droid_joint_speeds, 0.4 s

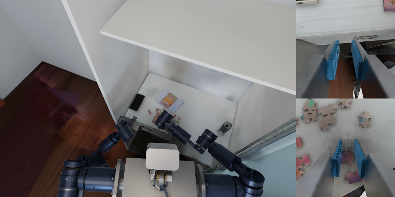R joints -42 114 41 -47 -6 100 98, 445 -110 20, 31 -36 -88, -76 -65 -1, 16. L joints -103 -96 145 -114 7 101 -28, 445 169 70, 43 -21 -88, -43 -90 1, 17. Camera -83 37 1326, 51 3 -86, 5 -100 -1

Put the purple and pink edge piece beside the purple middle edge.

[-0.01, -0.02, -0.01, -0.01, 0.01, -0.01, 0.00, 0.83, 0.00, 0.00, 0.00, 0.00, 0.00, 0.00, 0.00, 0.83]
